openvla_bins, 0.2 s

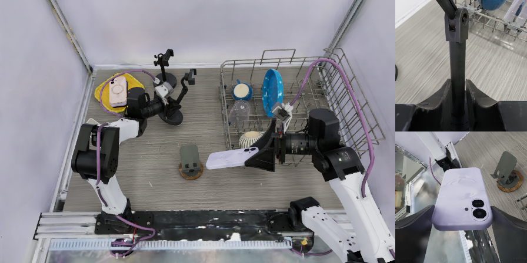R 151 64 728, -96 -2 28, 26 -39 88, 76. L -83 -112 1037, 79 -39 48, 58 72 -37, 17. Camera 968, -1 -50 -87

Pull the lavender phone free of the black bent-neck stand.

128 128 128 128 128 128 104 133 119 153 128 140 116 0
